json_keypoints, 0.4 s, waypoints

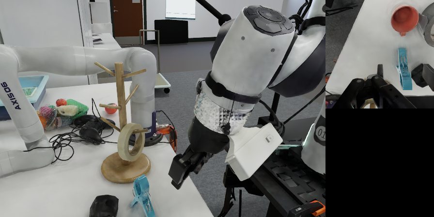R 428 12 161, 18 -29 -94, 86 52 0, 61. Camera 590 394 503, -25 -88 -41, -96 28 0
{"arm": {"points": [405.8, 47.4, 273.6, 392.9, -8.6, 160.7, 462.1, 33.2, 161.1]}}

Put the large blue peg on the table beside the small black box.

{"arm": {"points": [394.7, 40.2, 277.2, 382.7, -15.9, 164.3, 451.0, 26.9, 164.6]}}
